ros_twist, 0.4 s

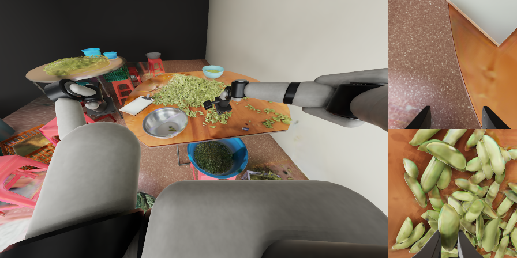R 593 -96 60, 26 5 -96, 94 20 26, 12. L 520 489 128, 60 21 -77, 34 -94 1, 37. Base. Camera 63 60 468, 70 0 -72, 0 -100 0

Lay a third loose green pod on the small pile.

right_twist: {linear: {x: 0.079, y: -0.106, z: -0.035}, angular: {x: 0.00, y: -0.18, z: -0.14}}
right_gripper: {position: 0.010}
left_twist: {linear: {x: 0.000, y: 0.000, z: 0.000}, angular: {x: 0.00, y: 0.00, z: 0.00}}
left_gripper: {position: 0.037}
cmd_vel: {linear: {x: 0.000, y: 0.000}, angular: {z: 0.000}}
